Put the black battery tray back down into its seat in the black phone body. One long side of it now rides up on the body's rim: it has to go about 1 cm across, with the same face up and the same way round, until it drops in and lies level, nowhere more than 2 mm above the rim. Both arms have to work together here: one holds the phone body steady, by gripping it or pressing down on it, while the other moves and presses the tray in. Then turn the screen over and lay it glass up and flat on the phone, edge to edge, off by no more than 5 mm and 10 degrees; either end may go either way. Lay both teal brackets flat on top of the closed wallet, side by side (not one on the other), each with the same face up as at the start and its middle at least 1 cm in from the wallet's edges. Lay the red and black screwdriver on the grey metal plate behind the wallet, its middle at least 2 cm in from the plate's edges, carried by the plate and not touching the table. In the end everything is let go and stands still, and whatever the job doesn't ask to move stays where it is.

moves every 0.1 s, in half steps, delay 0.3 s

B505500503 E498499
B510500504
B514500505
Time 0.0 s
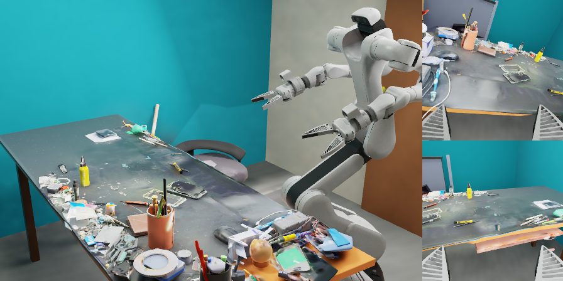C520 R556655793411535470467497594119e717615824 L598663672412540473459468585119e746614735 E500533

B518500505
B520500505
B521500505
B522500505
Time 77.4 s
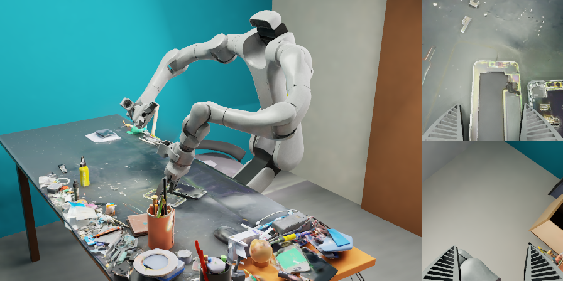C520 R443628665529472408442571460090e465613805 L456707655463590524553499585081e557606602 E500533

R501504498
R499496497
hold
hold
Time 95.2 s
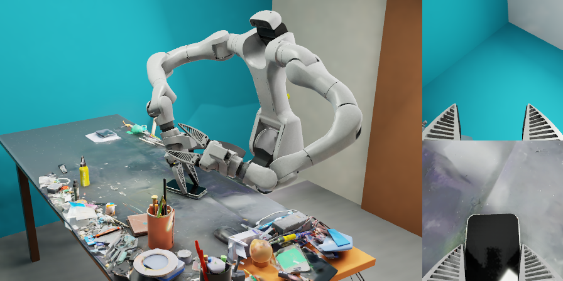C520 R482705666535592481451500413073e449612766 L469634619411468534545426550090e612612610 E500533

hold
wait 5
R500500500500498500521
R501500498500498500521
R503498499500500500513
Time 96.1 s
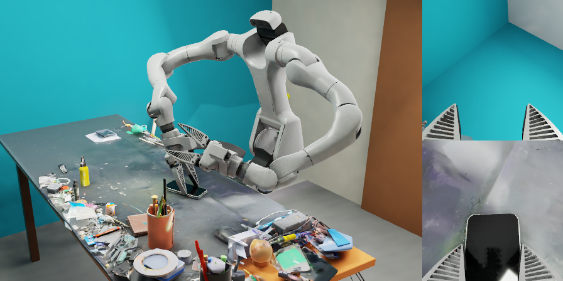C520 R482706666535592481451500413073e449612766 L469634619411468534545426550090e612612610 E500533

hold
hold
hold
hold
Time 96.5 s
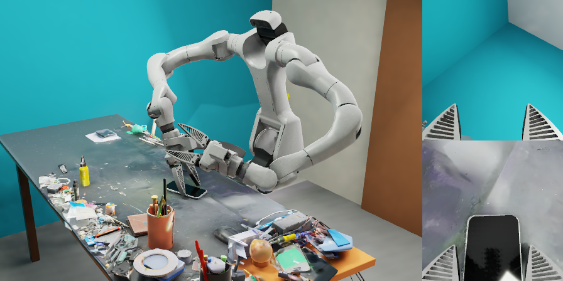C520 R482706666535592481452500413092e449612765 L469634619411468534545426550090e612612610 E500533

R498490499
R498480499
R491456503
R482436509
R469432513
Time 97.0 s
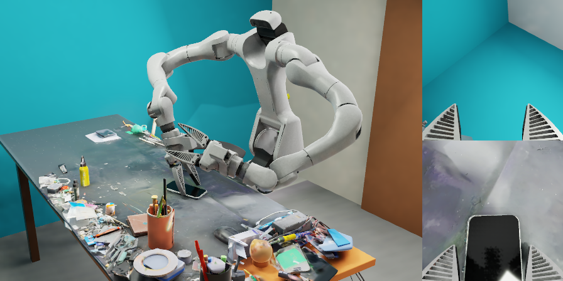C520 R482706666535592481451500413092e448611766 L469634619411468534545426550090e612612610 E500533

R466434515
R478460507
R493484500
R501494498
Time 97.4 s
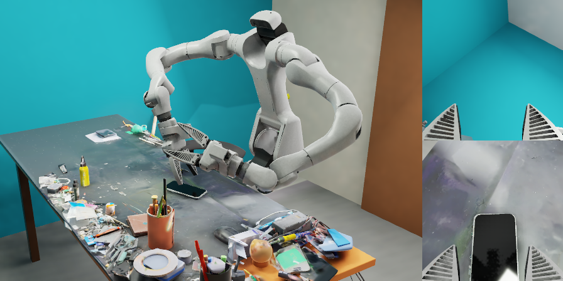C520 R478694669535592482451501413092e447606768 L469634619411468534545426550090e612612610 E500533

R504496498
R504496498
R502496497
R502496497
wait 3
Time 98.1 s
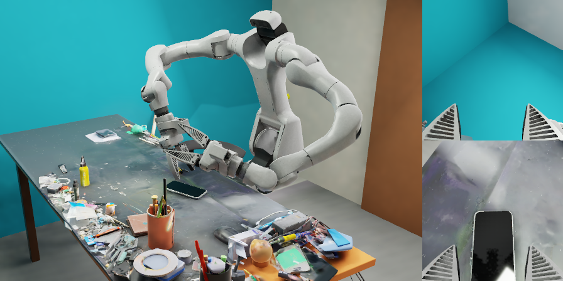C520 R477691670535592481451500413092e446604770 L469634619411468534545426550090e612612610 E500533

hold
hold
hold
hold
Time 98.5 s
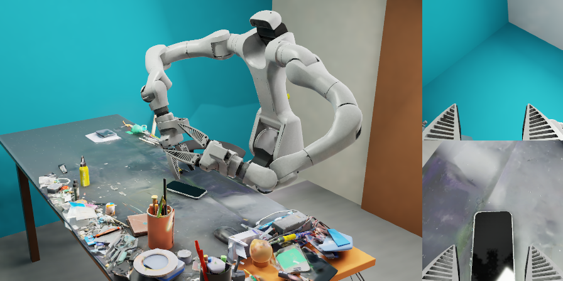C520 R477691670535592481451500413092e446604770 L469634619411468534545426550090e612612610 E500533

hold
hold
hold
hold
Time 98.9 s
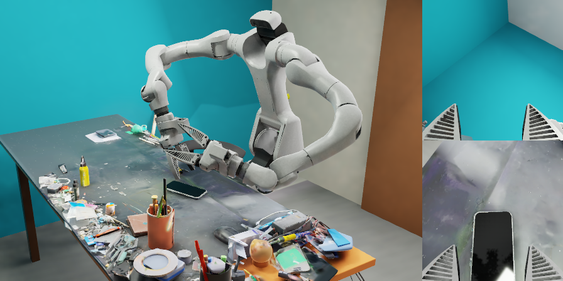C520 R477691670535592481451500413092e446604770 L469634619411468534545426550090e612612610 E500533

hold
hold
